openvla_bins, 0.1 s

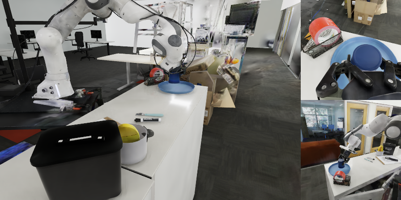R 159 -163 1215, 11 37 92, 99 5 -14, 66. Camera 409, 0 -92 -38

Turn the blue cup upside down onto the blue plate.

128 131 129 128 129 128 78
